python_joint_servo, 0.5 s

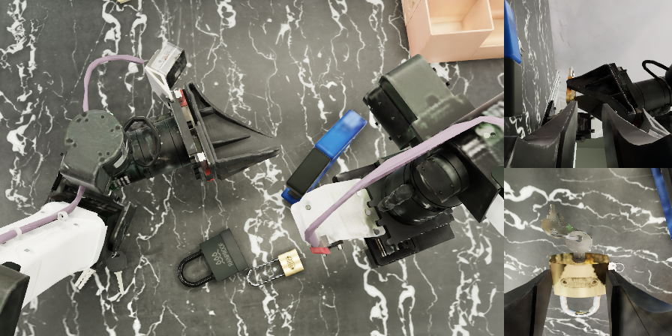R joints 27 93 76 -72 -17 -79, 245 -164 114, -12 26 -96, 96 28 -4, 47. L joints -26 118 50 66 49 -91, 338 -28 137, 27 -96 -3, 4 -1 100, 20. Camera 160 10 750, 24 -3 -97, -10 -100 1
right.servo_j([0.474, 1.624, 1.319, -1.261, -0.298, -1.376])
right.gripper.move(0.047)
left.servo_j([-0.454, 2.060, 0.874, 1.148, 0.852, -1.590])
left.gripper.move(0.020)

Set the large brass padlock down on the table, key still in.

right.servo_j([0.460, 1.345, 0.876, -1.035, -0.262, -1.211])
right.gripper.move(0.000)
left.servo_j([-0.454, 2.056, 0.874, 1.153, 0.854, -1.584])
